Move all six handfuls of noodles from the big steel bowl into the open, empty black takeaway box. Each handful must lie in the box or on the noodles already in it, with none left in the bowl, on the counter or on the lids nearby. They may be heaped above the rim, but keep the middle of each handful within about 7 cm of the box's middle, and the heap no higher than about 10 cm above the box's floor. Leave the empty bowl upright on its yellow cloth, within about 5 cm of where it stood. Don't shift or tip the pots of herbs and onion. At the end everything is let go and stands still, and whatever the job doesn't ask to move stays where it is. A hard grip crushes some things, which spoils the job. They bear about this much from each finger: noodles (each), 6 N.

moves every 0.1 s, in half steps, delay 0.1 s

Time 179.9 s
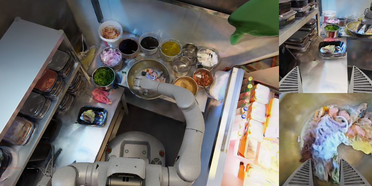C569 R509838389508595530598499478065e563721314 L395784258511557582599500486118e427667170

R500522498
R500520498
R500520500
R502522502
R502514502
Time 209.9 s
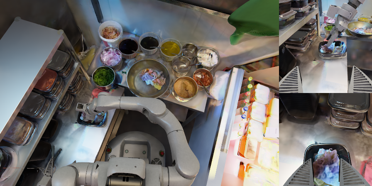C569 R407818330454589507514499599062e523734307 L395784258511557582599500486118e427667170

hold
R515500513502504502500
R530502526502510502500
R546508535500514500500
R554510539500516500500
R557510543500518502500
R557510543500518502500
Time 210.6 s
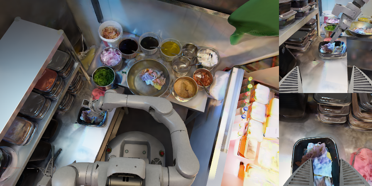C569 R416818338454588514524498597062e531737308 L395784258511557582599500486118e427667170

R559510543500516500500e550506507
R557510543500516500500e548504507
R555506549502518502500
R555504547500518502500
R555508543500518502500
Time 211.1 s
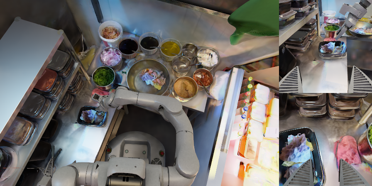C569 R432820350456587521540497592062e543740309 L395784258511557582599500486118e427667170

R555506545500518502500
R555508543500518502500
R555508545500518502500
R553508543500516504500
R553506543500518504500
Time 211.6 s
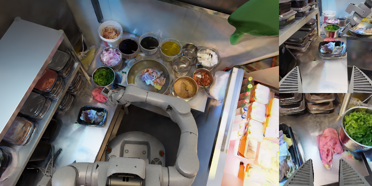C569 R444821361459587528552497586062e552742308 L395784258511557582599500486118e427667170

R555508545502518502500
R555508543500518502500
R555508543500518502500
R555506545500518502500
R555508543500516502500
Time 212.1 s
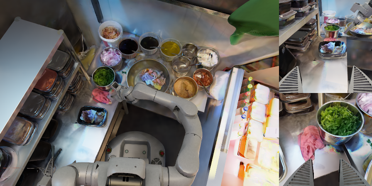C569 R459822373462586535565497576062e561744306 L395784258511557582599500486118e427667170

R555508545502518502500e519518485
R557508547502518502500e517520483
R560516541500518500500
R563514542500518500500
R559510547500518500500
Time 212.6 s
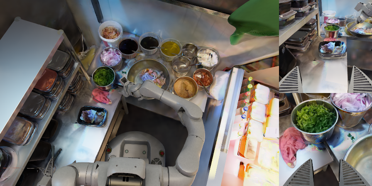C569 R471823383466585541575498567062e565746303 L395784258511557582599500486118e427667170

R557510547500518502500
R555508545502518502500
R557510545502518502500
R559512547500518502500
R559514547500518502500e499514490
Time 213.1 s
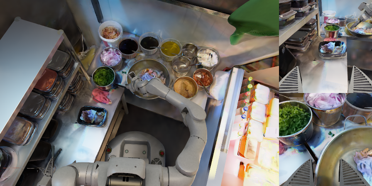C569 R485824394472584546584498555062e569747302 L395784258511557582599500486118e427667170

R557516547502518500500e495518490
R556530535500514500500
R554528539500510500500
R557524547502510500500
R557524547502508500500
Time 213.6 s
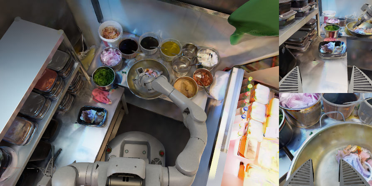C569 R498828405476583550590499544062e569748301 L395784258511557582599500486118e427667170

R551524543502508500500
R544522538502506498500
R532518528502504500500
R517508519
R517508517
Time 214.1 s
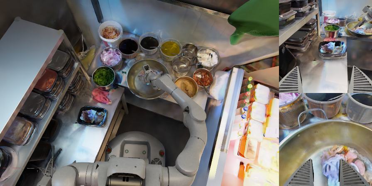C569 R508833413478583551592500540062e569747301 L395784258511557582599500486118e427667170

R519510517500502498500
R517510517
R511506513
R511506511502502500500
R511504511e492508496
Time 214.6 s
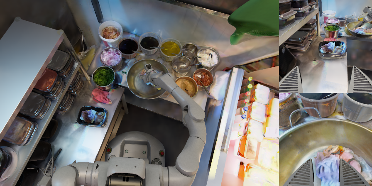C569 R512835416479583551592500538062e567747302 L395784258511557582599500486118e427667170

R511508509
R508514502
R508512504
R506508504
R502502504
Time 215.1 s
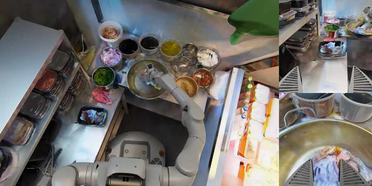C569 R514837417479583551593500537062e566748302 L395784258511557582599500486118e427667170

hold
hold
hold
hold
hold
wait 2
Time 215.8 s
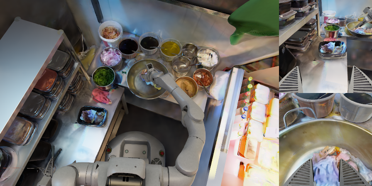C569 R514837418480583552593499538062e566748302 L395784258511557582599500486118e427667170

R502514500
R500528500
R500524498
R498522496
R498522496
R498524494
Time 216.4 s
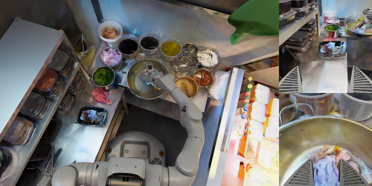C569 R514841418480583552593499538062e564749302 L395784258511557582599500486118e427667170

R500518496
R500516496
R500516496
R498516496
R500516496
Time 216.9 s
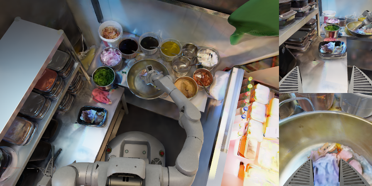C569 R514844418480583552593499538062e563750301 L395784258511557582599500486118e427667170

R500518496
R500514496
R500508494
R500506496
R500504496
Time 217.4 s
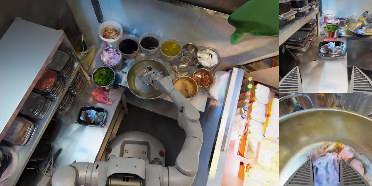C569 R514846418480583552593499538062e562751301 L395784258511557582599500486118e427667170

R500504496
R500504496
R500504496
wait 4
R502500500500502500490
R500500500500502500490
R498500500500502500494
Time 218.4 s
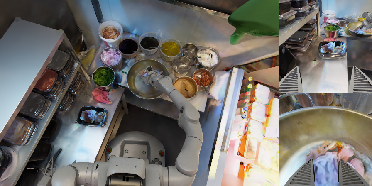C569 R514847418480583552593498537053e562751301 L395784258511557582599500486118e427667170

hold
hold
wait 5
R500484498
R502470496
R506452494
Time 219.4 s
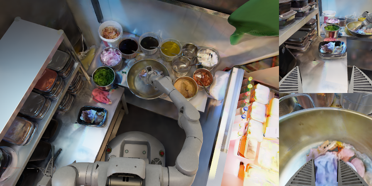C569 R514845417480583552593499537053e563751301 L395784258511557582599500486118e427667170

R510438495
R510432495
R512430495
R508458500
R506484504
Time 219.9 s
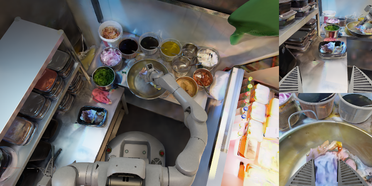C569 R514831415480583552593499537053e570748301 L395784258511557582599500486118e427667170

R504496502
R504496504
R504496504
R504498504
R504500502
hold
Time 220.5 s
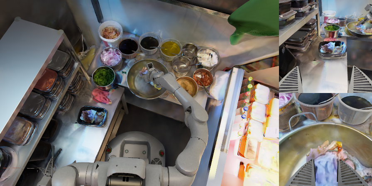C569 R515830415481583552593499537053e570747301 L395784258511557582599500486118e427667170

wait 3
R484494493500494500500
R465486486500490500500
R447478479500486500500
R436476474500484500500
R428478470500484500500
R426480468500484500500
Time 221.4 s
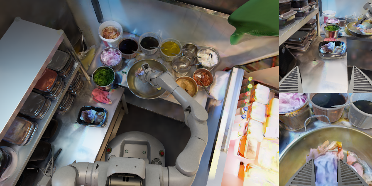C569 R503826410475583550589498546053e569746302 L395784258511557582599500486118e427667170

R426484466500482500500
R426488468500482502500
R426490470500482502500e472508504
R428492470500482500500e466510504
R424500462498482500500
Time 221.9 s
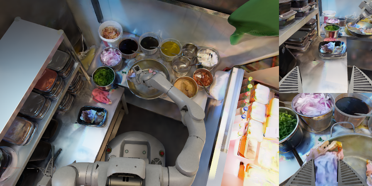C569 R488823404469583547582499557053e565746303 L395784258511557582599500486118e427667170

R426502464500482500500
R428500466500482500500
R430496466500482500500
R434494462500484500500
R438496460502484500500
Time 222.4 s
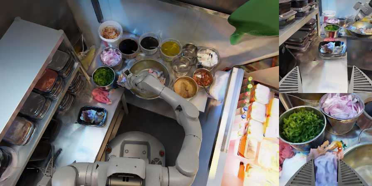C569 R471823395462583541572500569053e559746305 L395784258511557582599500486118e427667170

R439496453502482500500
R441496449500480500500
R445494445500480500500
R447494445502482500500
R453496441502482500500
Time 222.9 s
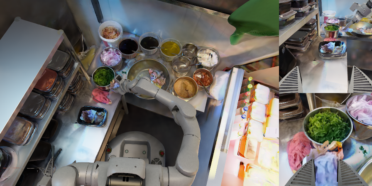C569 R456822382456583534560499580053e557747305 L395784258511557582599500486118e427667170

R456498436500480500500
R460500434500482500500
R462498438500482500500
R462498434500482500500
R462498434500482498500
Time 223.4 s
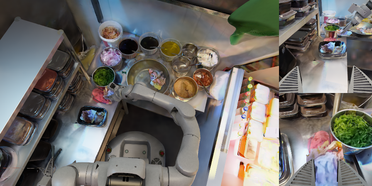C569 R447822368451583527548499588053e556747305 L395784258511557582599500486118e427667170

R462496434502482500500
R462496434502482500500
R462496432500484500500
R462498432500482500500
R462500430500482500500
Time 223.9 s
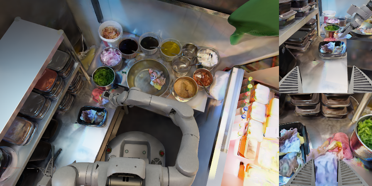C569 R438822352448583520535499594053e555748304 L395784258511557582599500486118e427667170

R462496432500482500500
R464494438500484500500
R469496448500486500500
R474496459502488500500
R485496477502492500500e498486508
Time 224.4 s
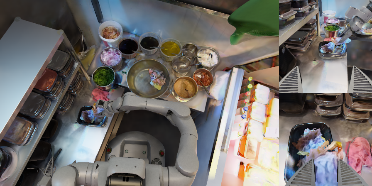C569 R431821337446583513522499597053e552748304 L395784258511557582599500486118e427667170

R487496479500494500500e501486510
R483492483500496502500
R483494479500496502500
R487496479500494502500
R489498479
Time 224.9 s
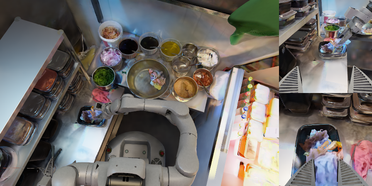C569 R428821333446583511518499598053e551746306 L395784258511557582599500486118e427667170

R489496487
R487496487500496500500e496490506
R489498483e496488506
R489494489
R492496492500498502500
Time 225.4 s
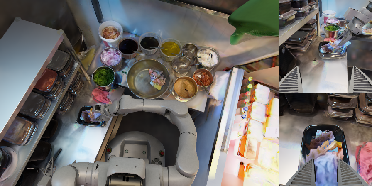C569 R426821330446583509515499599053e550745306 L395784258511557582599500486118e427667170

R494498492
R496498496
R496496500
R496498500
hold
hold
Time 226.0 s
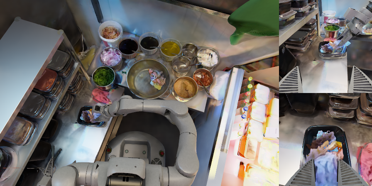C569 R426821329445583509515499599053e550745306 L395784258511557582599500486118e427667170

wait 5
R500510498
R500522498
R500530498
R500530500
R500524498
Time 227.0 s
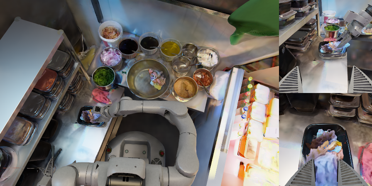C569 R425826329445583509514499599053e550746305 L395784258511557582599500486118e427667170

R502518498
R502510500500500500514
R502506500500502500514
R502504502500502500509
hold
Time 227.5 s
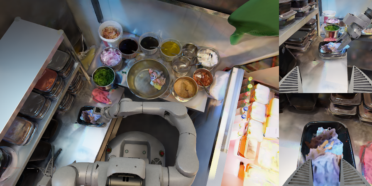C569 R425828328445583509514498599066e550748305 L395784258511557582599500486118e427667170

hold
hold
hold
R502484500
R500468500
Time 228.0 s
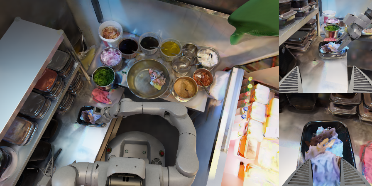C569 R425827328445583509514499599067e550747305 L395784258511557582599500486118e427667170

R502454500
R504446502
R504466502
R504488502
hold
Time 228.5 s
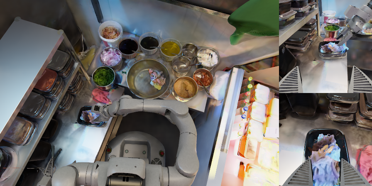C569 R425818328444583509515499599067e550745307 L395784258511557582599500486118e427667170

hold
hold
hold
R515500513500508498527
R530502526500514500527
R544508534500520500515
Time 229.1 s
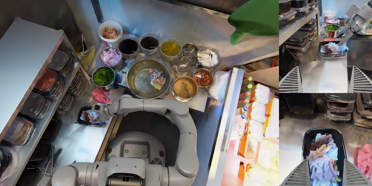C569 R428817331445583512519498598091e552746306 L395784258511557582599500486118e427667170

R552510539500526500500
R554512539500526500500
R554514537498526500500
R552512539498526500500
R550510541500526502500e533512484
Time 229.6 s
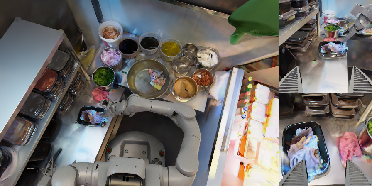C569 R441819343449583525541498591092e559750302 L395784258511557582599500486118e427667170

R550508541500526502500e533512484
R553508543500526500500
R552508541500526500500
R550510541500528502500
R550510541500528502500
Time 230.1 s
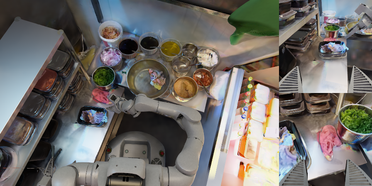C569 R454819354456582537561497579092e566753298 L395784258511557582599500486118e427667170

R550510539500526502500
R550508539500526502500
R550508539498526500500
R550508541498526500500
R553508545500528502500
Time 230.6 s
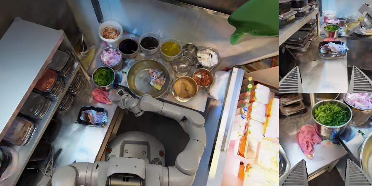C569 R465820364464581546576497565092e570755295 L395784258511557582599500486118e427667170

R553510543500528502500
R552512541500528500500
R553510543500528500500
R552510541500528502500
R554510541500526502500
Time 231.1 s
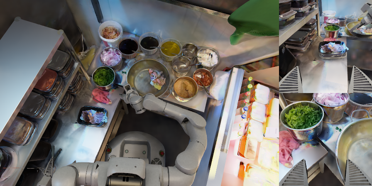C569 R480822376476581554590497543092e572755294 L395784258511557582599500486118e427667170

R557508545500526500500
R559496559504528500500e533422546
R558482571506530502500
R556480571506530502500
R556490561504528500500e504442532
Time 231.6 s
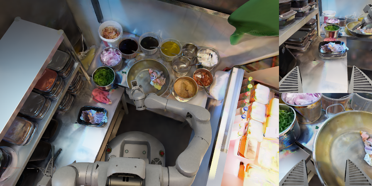C569 R493825385489581557598498521092e577744300 L395784258511557582599500486118e427667170

R552488561506528502500
R549488559506528502500
R549498551502526502500
R549494555504526502500
R551504549502528500500e481476519
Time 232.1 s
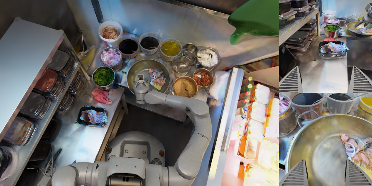C569 R507825398503580560600498498092e576735305 L395784258511557582599500486118e427667170

R551508547502528500500e475480519
R545502556504522500500
R547510551504516500500
R551518545502514500500
R552524541500514502500e486496507
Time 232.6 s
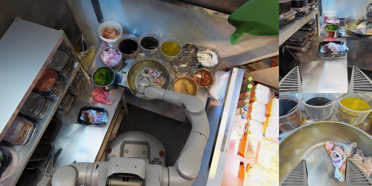C569 R518827409513579560598498481092e572733308 L395784258511557582599500486118e427667170

R546526539500510502500e484494509
R538512542502508500500
R532510532502508500500
R517512513
R512514507498504500500
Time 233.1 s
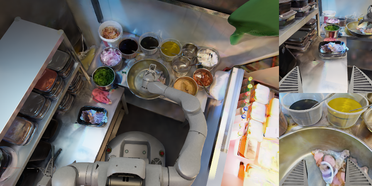C569 R529831417518579559596499473092e569733309 L395784258511557582599500486118e427667170

R513514511e486494507
R515512513500504500500e488490507
R511500515
R507498516
R511504509
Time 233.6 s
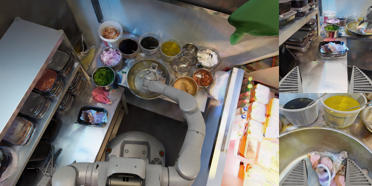C569 R532834420519579558595499470092e567733310 L395784258511557582599500486118e427667170

R510508505500502498500
R510510505
R508510504500502500500e490492505
R506508500e494488506
R501492510
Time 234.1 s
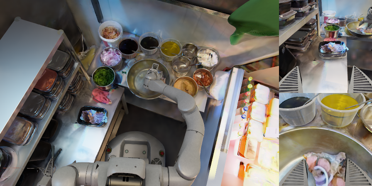C569 R534836420520579558595499469092e566733310 L395784258511557582599500486118e427667170

R498494508
hold
hold
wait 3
R502512500
R504526500
